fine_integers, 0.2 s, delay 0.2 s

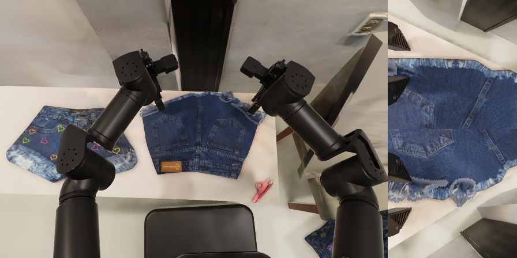R 536 -212 33, -3 18 -98, 82 -55 -13, 43. L 563 145 29, -11 -11 -99, -93 -33 14, 43. Camera 215 27 913, 26 -1 -97, -4 -100 0
53603,-21179,3262,-26213,-13778,-872,4253,56259,14469,2926,24417,-17245,-411,4315

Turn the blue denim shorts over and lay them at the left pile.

53093,-21429,2757,-26325,-13571,-889,4192,56368,14428,2670,24245,-17509,-435,4221
